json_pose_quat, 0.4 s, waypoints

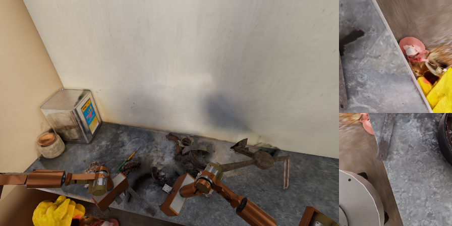R 398 17 205, 24 44 -87, 87 -49 -1, 84. L 421 274 93, 1 -1 -100, -79 62 -1, 84. Base. Camera 75 1 963, 77 1 -63, 2 -100 0
{"right": {"position": [0.398, 0.017, 0.205], "rotation": [0.132, -0.835, -0.487, -0.221], "gripper": 0.084}, "left": {"position": [0.421, 0.274, 0.093], "rotation": [0.000, -0.438, 0.899, -0.006], "gripper": 0.084}, "base": [0.000, 0.000, 0.000]}

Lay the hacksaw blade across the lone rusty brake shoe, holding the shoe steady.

{"right": {"rotation": [0.133, -0.835, -0.486, -0.221]}, "base": [0.020, 0.002, -0.009]}
